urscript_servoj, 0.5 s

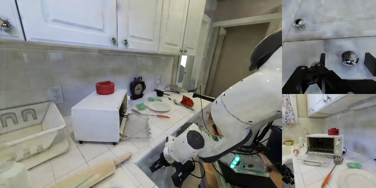R joints -89 -46 129 -157 -18 193 102, 382 146 -131, 41 -27 -87, 53 85 -2, 70. Camera 333 632 447, 29 -90 -32, -94 -32 5
servoj([-1.5512, -0.8086, 2.2507, -2.7352, -0.3205, 3.3731, 1.7783])
rq_move(53)

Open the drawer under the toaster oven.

servoj([-1.5633, -0.8385, 2.2663, -2.7159, -0.3064, 3.3970, 1.7926])
rq_move(52)
